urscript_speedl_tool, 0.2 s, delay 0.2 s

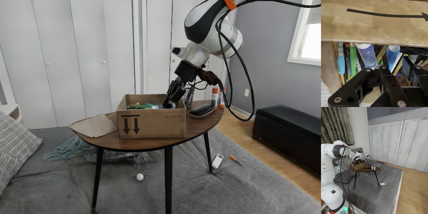R 22 210 650, -49 87 -6, 13 0 -99, 29. Camera 300, 0 32 95, 100 1 0

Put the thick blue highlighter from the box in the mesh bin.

speedl(in_tool([0.000, -0.001, 0.030, 0.00, 0.00, 0.00]), a=5)
rq_move(174)
